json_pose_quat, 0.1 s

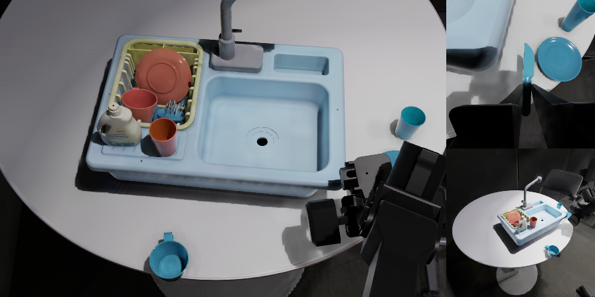R 480 -177 51, 53 -3 -85, 14 -98 13, 11. Camera 143 17 799, 50 3 -86, 4 -100 -1
{"arm": {"position": [0.480, -0.177, 0.051], "rotation": [0.042, 0.957, 0.083, 0.274], "gripper": 0.011}}

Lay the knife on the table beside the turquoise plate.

{"arm": {"position": [0.482, -0.175, 0.051], "rotation": [0.037, 0.955, 0.091, 0.280], "gripper": 0.005}}
